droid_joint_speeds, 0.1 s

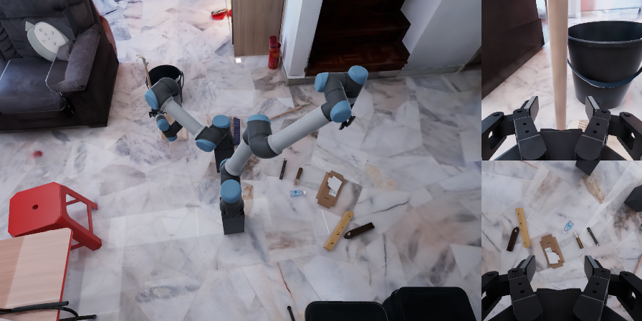R joints -184 -69 23 -41 -92 -218, 521 -159 906, -5 -2 -100, -56 83 1, 60. L joints -41 -26 116 -245 -120 18, -478 649 278, -27 89 -36, 96 26 -8, 59. Camera -50 -978 1971, 8 53 -84, 99 -14 0

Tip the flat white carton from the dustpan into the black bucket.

[0.00, 0.00, 0.00, 0.00, 0.00, 0.00, 0.29, 0.02, -0.03, 0.05, -0.02, -0.02, 0.01, 0.30]
